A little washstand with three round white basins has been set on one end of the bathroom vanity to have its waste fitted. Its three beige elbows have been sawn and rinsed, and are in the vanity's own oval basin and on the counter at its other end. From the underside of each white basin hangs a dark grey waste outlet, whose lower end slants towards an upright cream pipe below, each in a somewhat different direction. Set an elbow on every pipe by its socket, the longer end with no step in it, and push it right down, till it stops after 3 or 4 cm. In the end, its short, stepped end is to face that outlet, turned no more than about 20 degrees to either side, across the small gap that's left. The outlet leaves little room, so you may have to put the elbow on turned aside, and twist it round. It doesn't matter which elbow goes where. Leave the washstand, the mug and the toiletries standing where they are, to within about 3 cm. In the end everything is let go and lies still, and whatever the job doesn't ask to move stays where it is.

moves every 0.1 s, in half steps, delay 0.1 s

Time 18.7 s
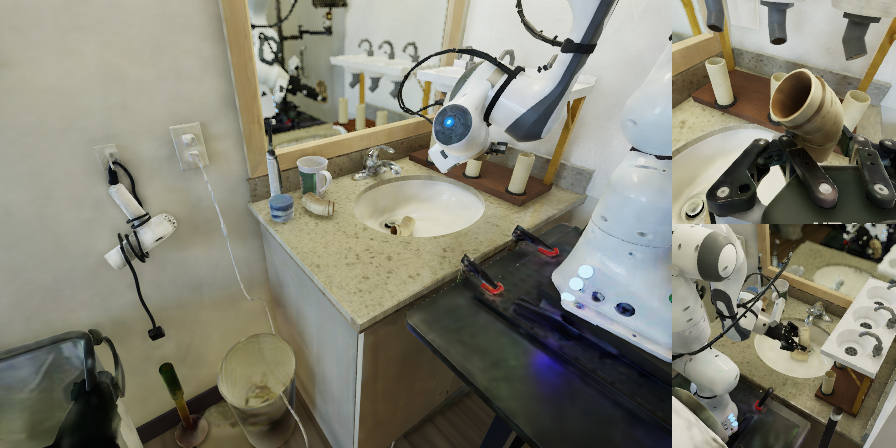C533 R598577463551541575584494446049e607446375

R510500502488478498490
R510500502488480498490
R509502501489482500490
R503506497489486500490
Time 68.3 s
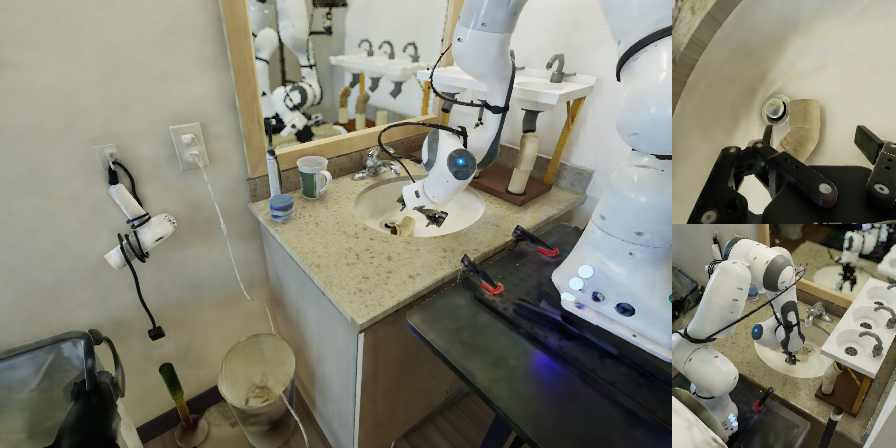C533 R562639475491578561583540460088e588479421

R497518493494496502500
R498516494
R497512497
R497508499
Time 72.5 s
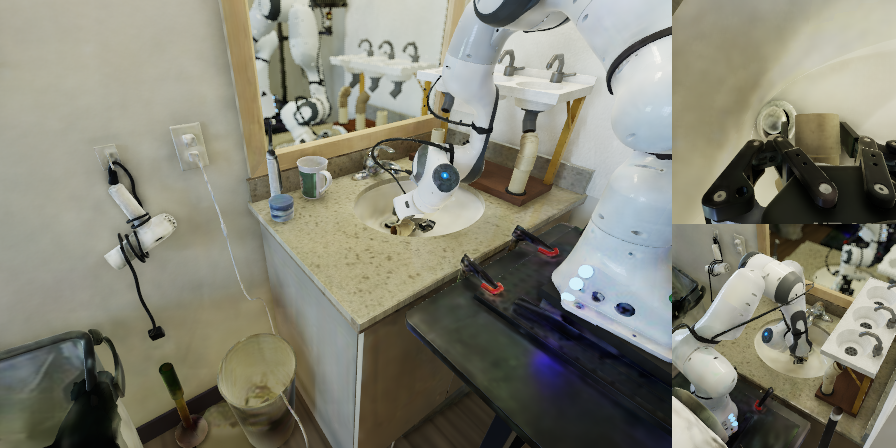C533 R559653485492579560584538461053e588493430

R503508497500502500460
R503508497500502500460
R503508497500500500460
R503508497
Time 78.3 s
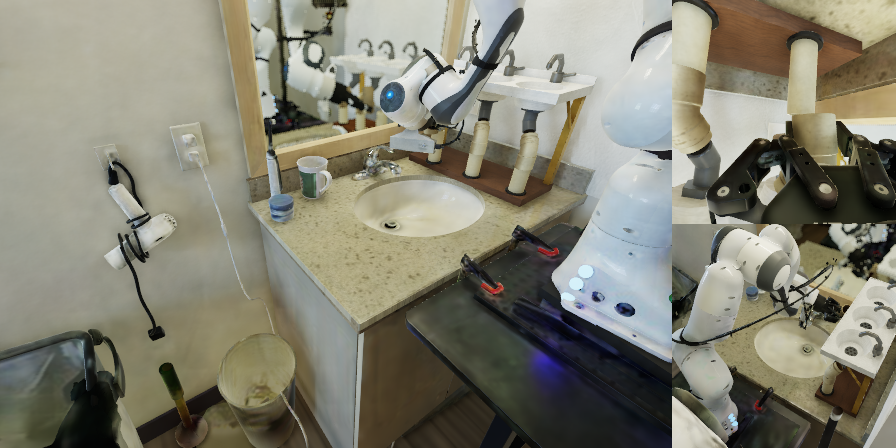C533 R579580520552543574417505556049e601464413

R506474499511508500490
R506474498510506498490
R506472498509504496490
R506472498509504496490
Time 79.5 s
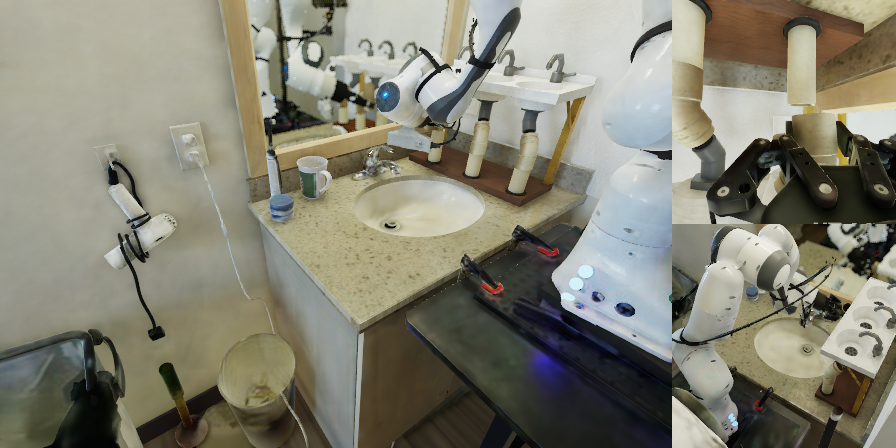C533 R579577521555539574420501560049e600464412

R505502496
R503502497
hold
hold
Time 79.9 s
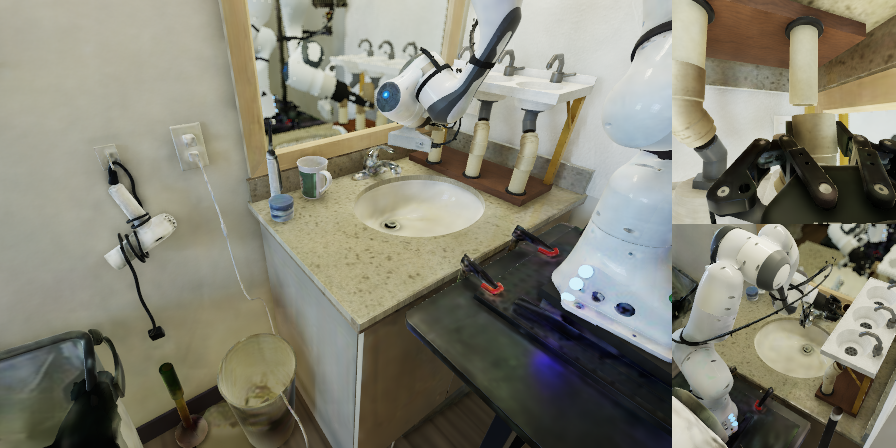C533 R580577521555539573420501560049e600464412

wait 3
R517498508513506499490
R533496516523512497490
R535496526524516496490
R529504538520516496490
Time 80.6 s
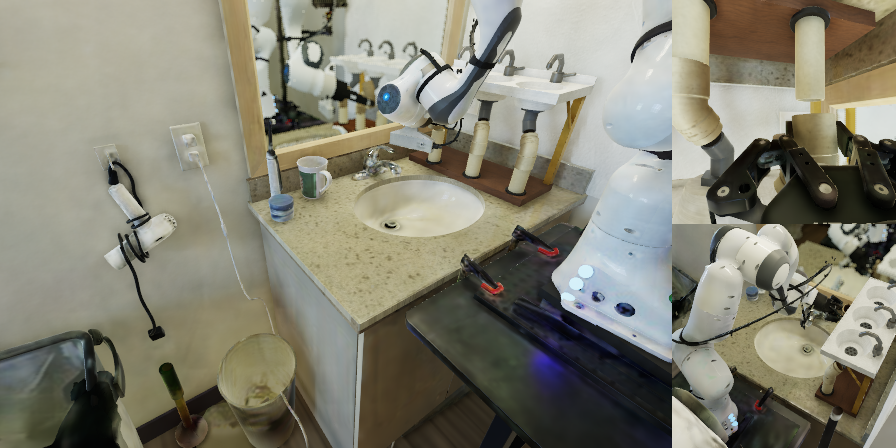C533 R584575521560534573423498564049e600465413

R519514544514520498490
R512520549509524501490
R507532543506526504490
R502542536502528506490
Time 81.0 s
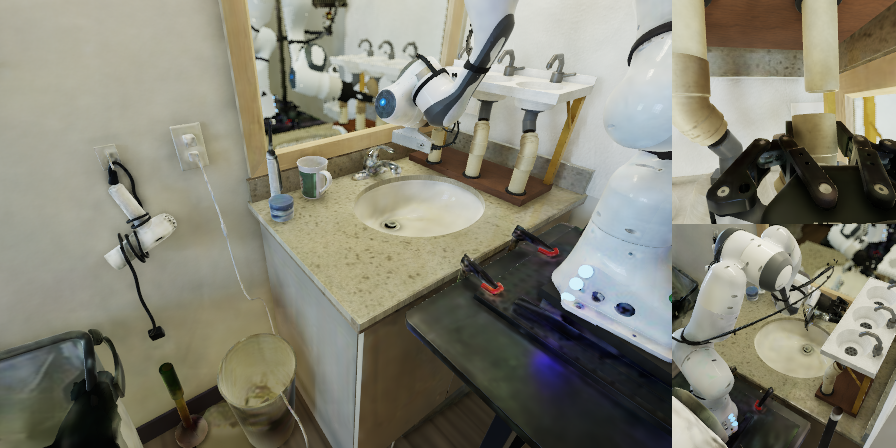C533 R588574524567530568430494571049e598468416

R499548529502524504490
R497550523502520504490
R496550521503512501490
R497546519502508499490
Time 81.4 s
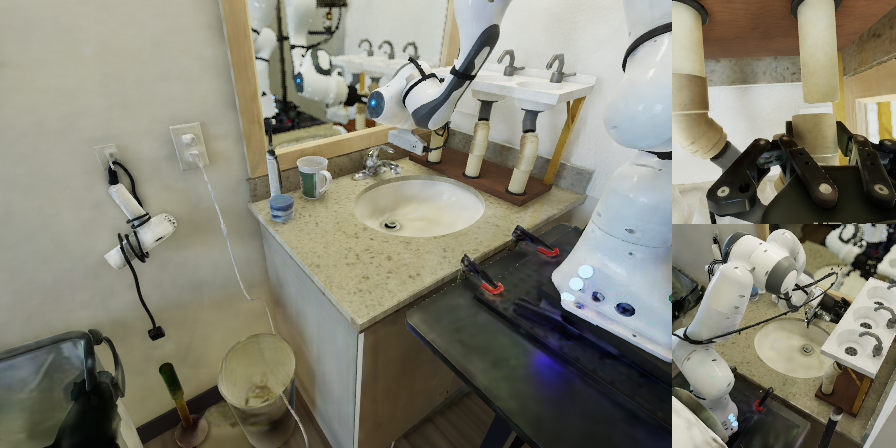C533 R589579526572532562437492577049e596473420

R502538521502506499490
R503532523
R505524526
R507524527
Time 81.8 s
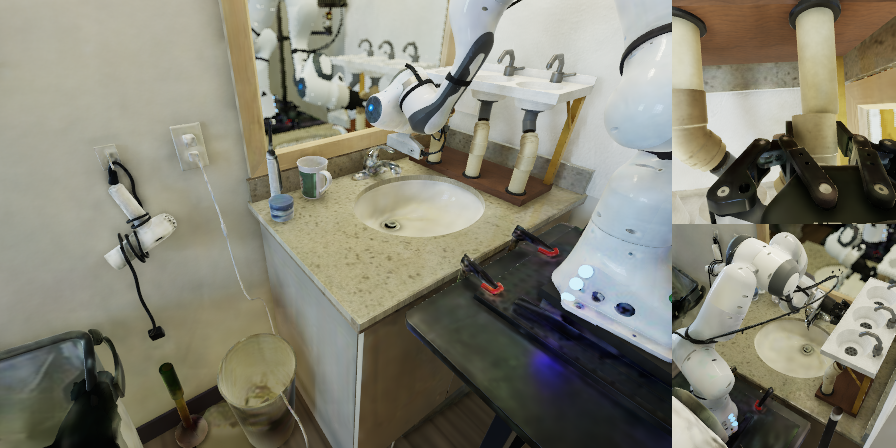C533 R589581527573531561438492578049e596475422

R507526527495502504490
R508528525488502507490
R505532522481502512490
R504536520474500515490
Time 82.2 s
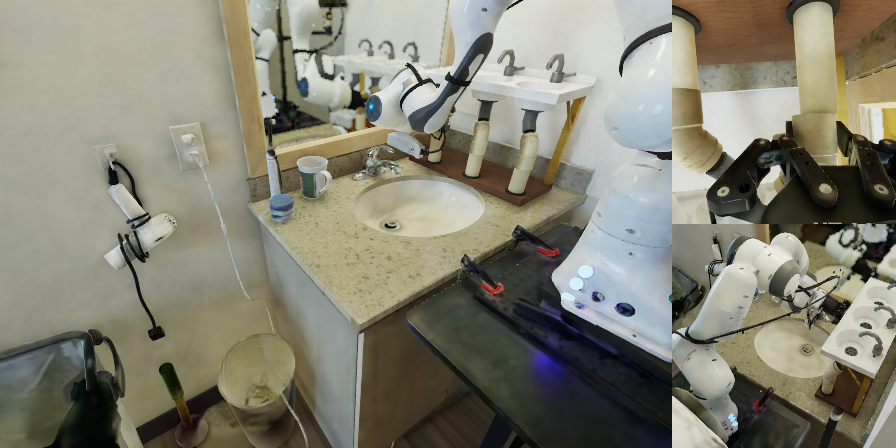C533 R590581529573532560439492579049e596476422

R503542516471500519490
R501548513469498520490
R501554508477500516490
R500560504481500512490
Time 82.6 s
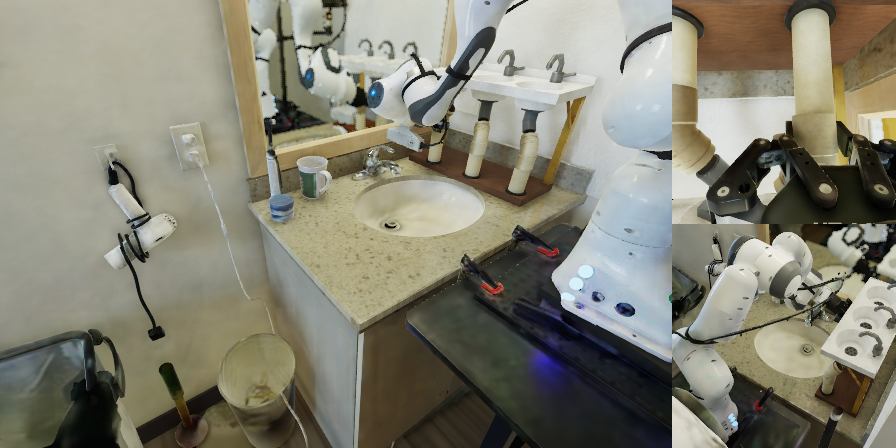C533 R590583531571543556440496580049e598475423

R498558501488500507490
R500558500489500505490
R500558500491500504490
R500558500491500504490
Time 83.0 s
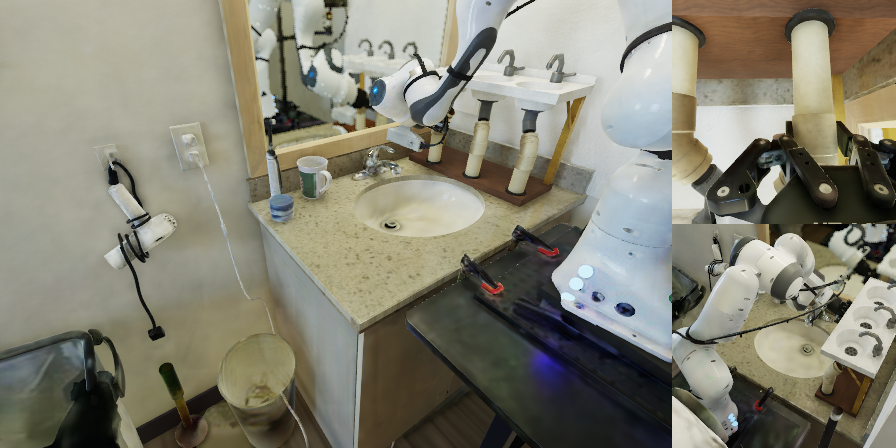C533 R590585531570545555440497580049e599476423

R500560500491500504490
R500560500491500504490
R500554500493500505490
R500548500493500505490
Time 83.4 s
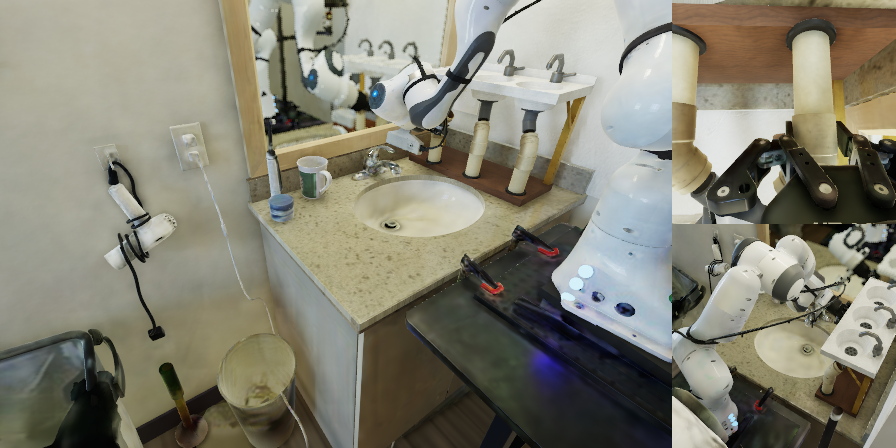C533 R590588531570546555440497580049e599477424

R500544500493500505490
R500542500493500505490
R500540500493500505490
R500540500493500505490
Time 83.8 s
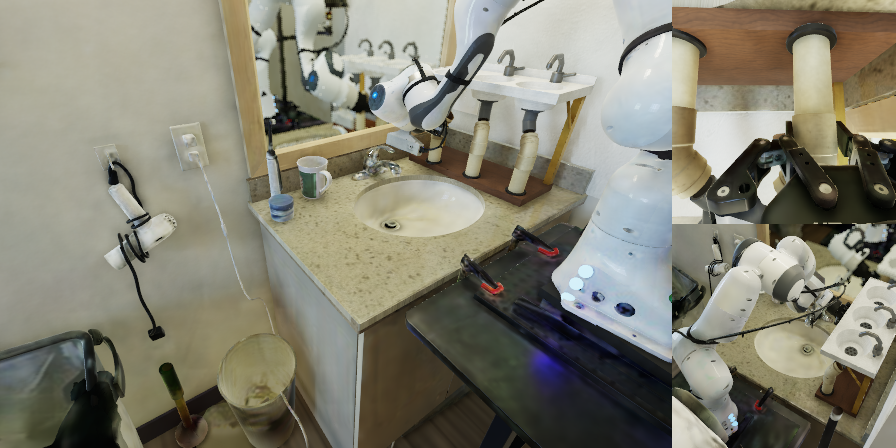C533 R590589531570546555440498580049e599478425

R500536500495500504490
R500530500
R500526500
R500524500
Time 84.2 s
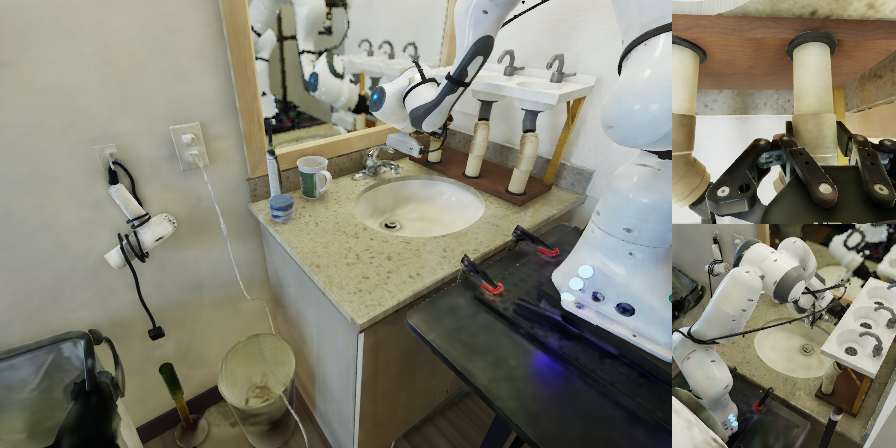C533 R590590531570547554440498580049e599478425

R500524500
R500520500
R500520500
R500520500495492504490
R501520502495484504490
R501520502495470504490
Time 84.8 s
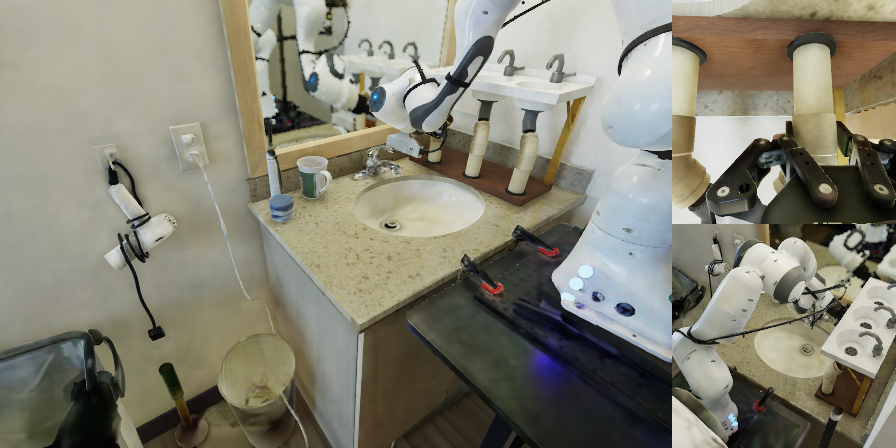C533 R590591531569547555439498579049e600478425

R499520503495458504490
R498518501495452504490
R498518501496450506490
R498518501495448504490
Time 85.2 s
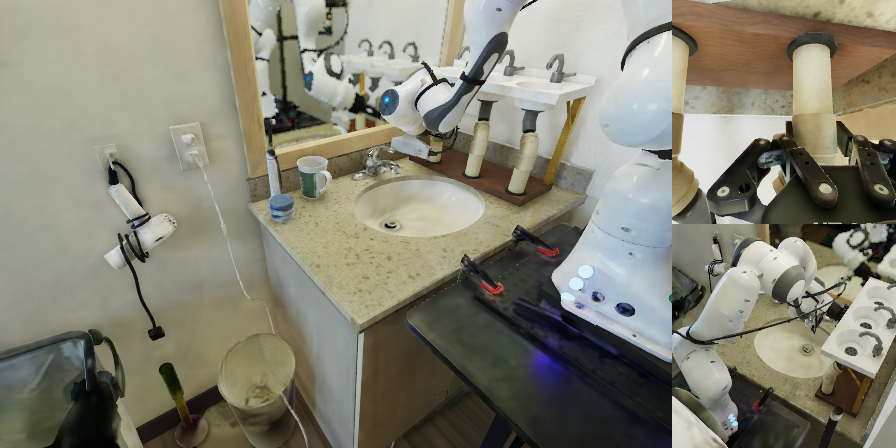C533 R589591531558547567425499566049e603474423

R498518501495448504490
R498518501495450504490
R498518501495450504490
R498516501495456504490
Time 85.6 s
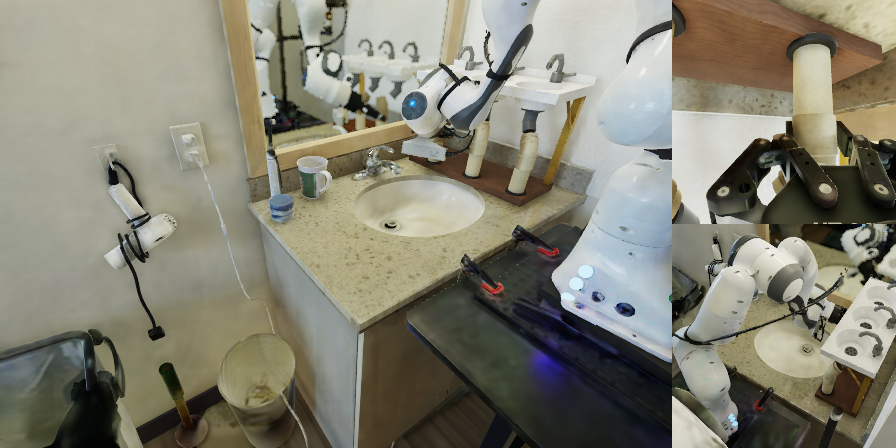C533 R589591532540547578411499546049e607469420

R498514501495460504490
R497512499497474503521
R499512498497484503521
R500512500497492503521
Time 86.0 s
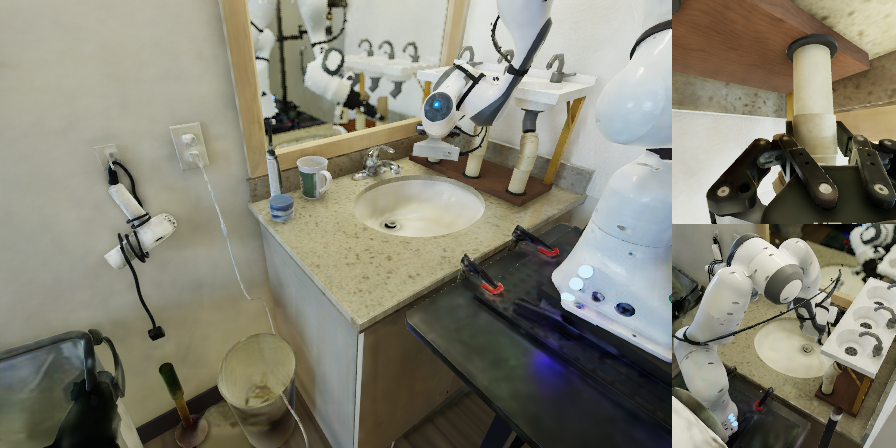C533 R589591531528549583406499533055e610467419

R499508503499494503514
R496502506501494502506
R497500508
R499500507
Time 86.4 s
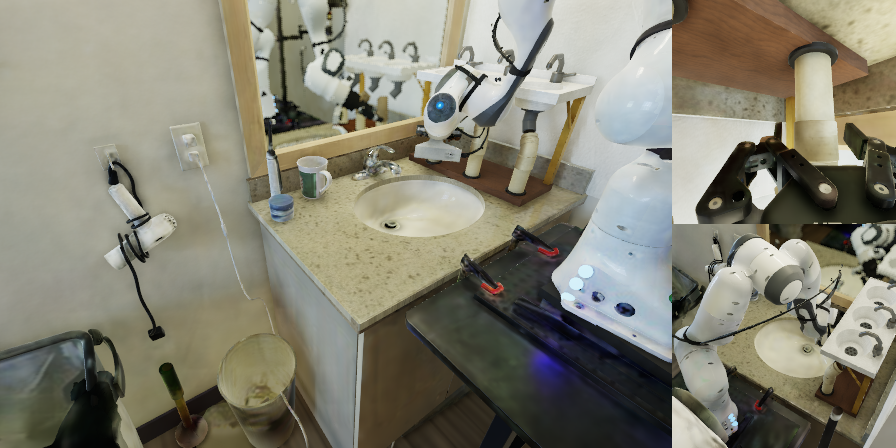C533 R588592531527549583405499531070e610467419

R501500506
R500500504
R497500503
R497500503
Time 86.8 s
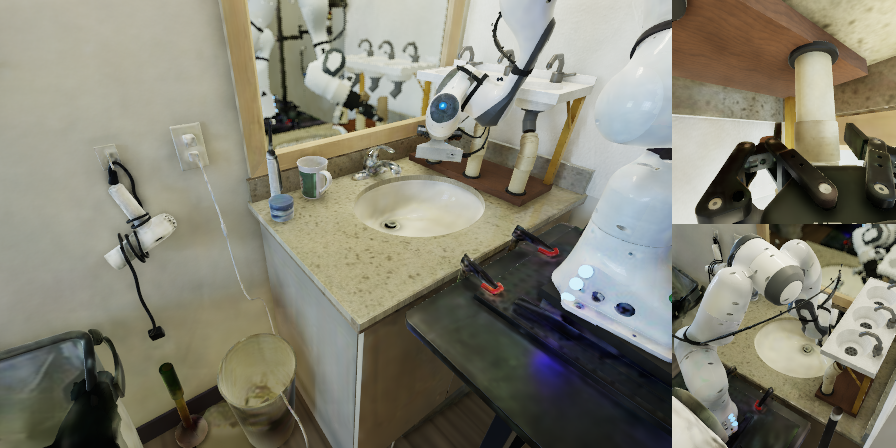C533 R589593531526549583405498530070e611467419

R497500503
R497498503500508500500
R499498503500516500500
R500498500499528498500
R499496498498538496500
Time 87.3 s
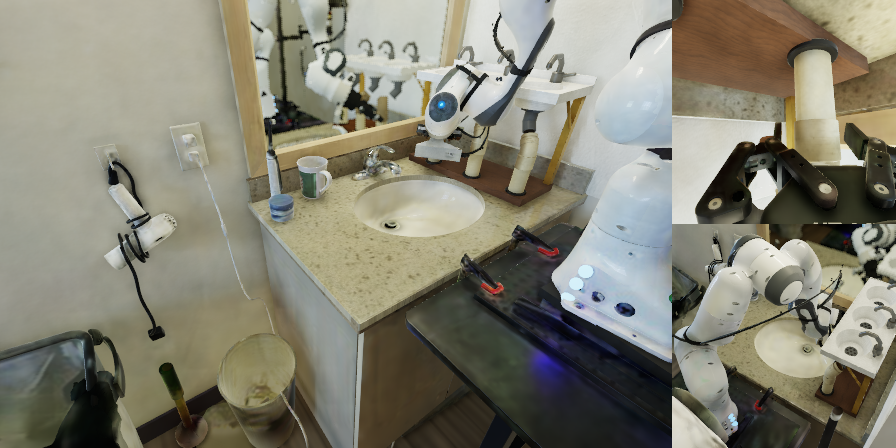C533 R589592532529550582406496535070e610468419

R498496496498544494500
R498496496497546493500
R502498495496546491500
R507500495496546491500
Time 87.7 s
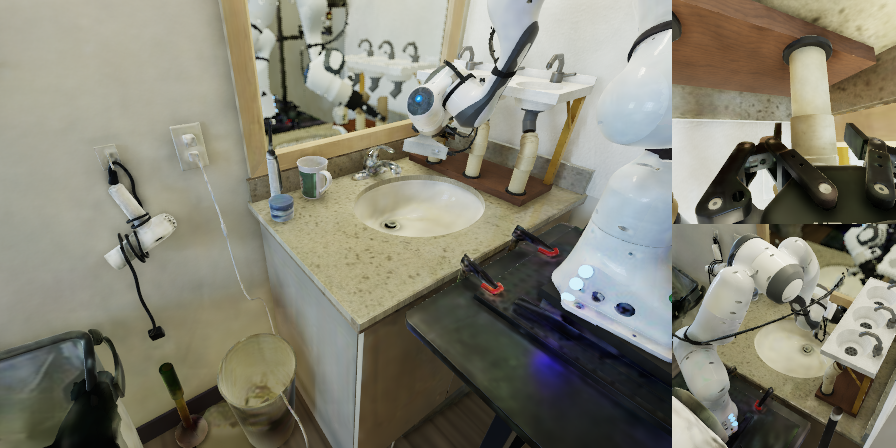C533 R588591532545551574416496554070e607470421

R508502494494542492500
R508504492494538492500
R508504492494526492500
R507504491494518492500
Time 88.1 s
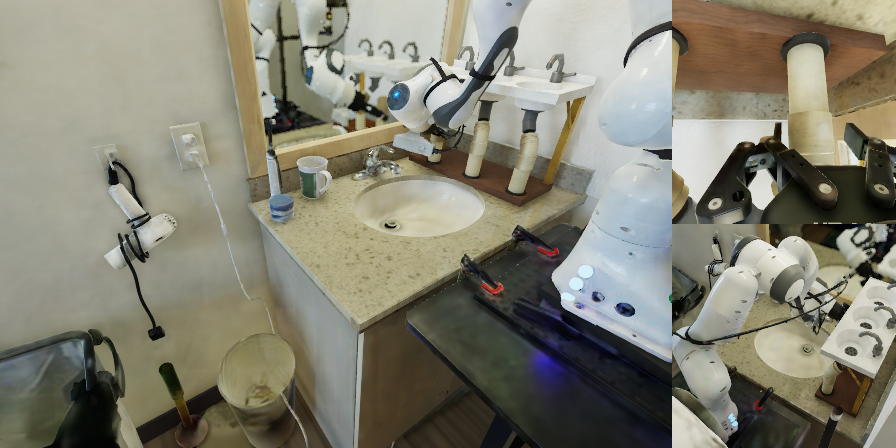C533 R589591533557551565426496567070e604473423

R508504488494512492460
R509502485494508492460
R506498484494508492460
R503498486494506492460
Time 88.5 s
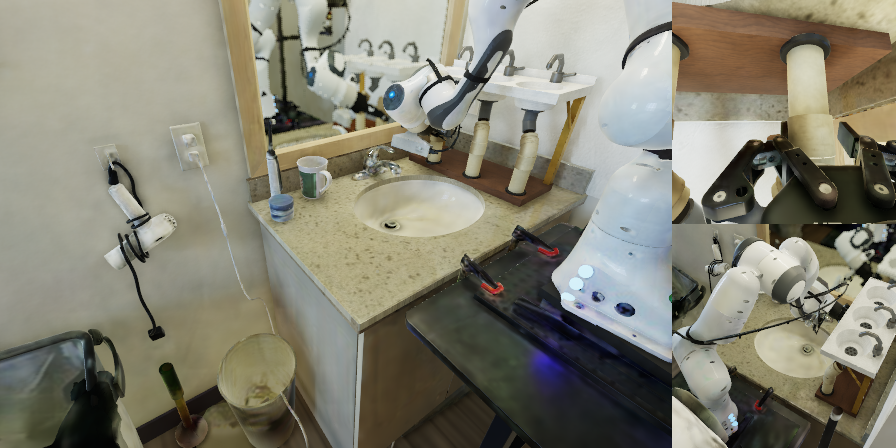C533 R590592532559551562429497570050e603474424

R496496491496502495460
R496496491498502494460
R497496493498502496460
R495498493
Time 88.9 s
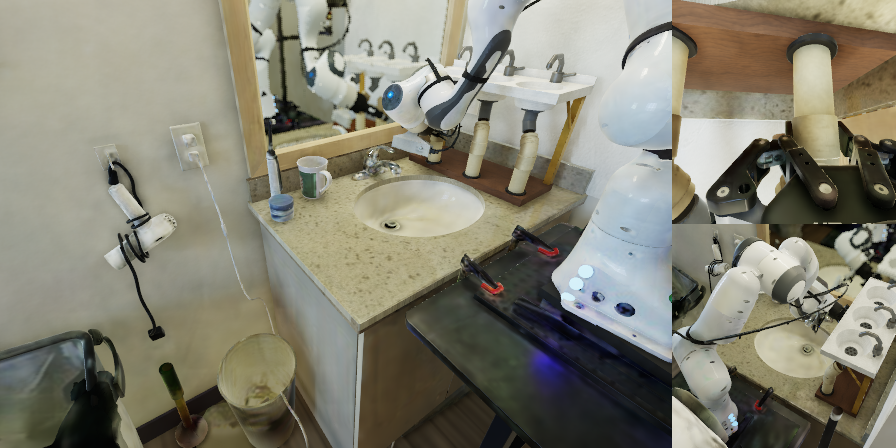C533 R590591532561550562429499571049e603475424

R495498493
R495500493
R495500493
R495504493498492501490
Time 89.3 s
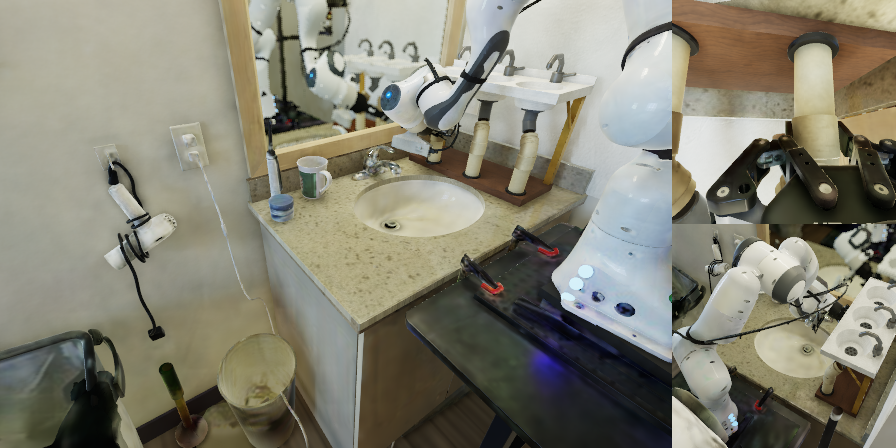C533 R590591532561550561430500571049e603475424

R493510494498484501490
R493512494498472501490
R491516495497460503490
R491514495496450506490
R491514495498446510490
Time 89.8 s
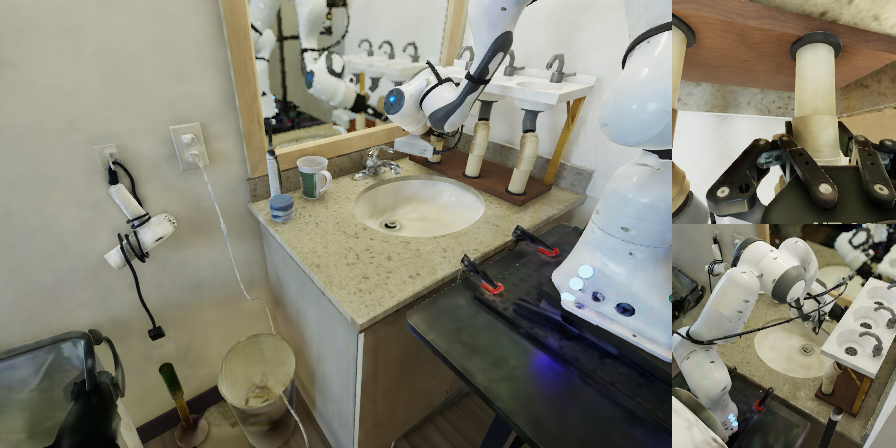C533 R590591532556548568422503562049e604473423

R491514493496444510490
R491514493496446510490
R492510492495452509490
R492508492495458509490
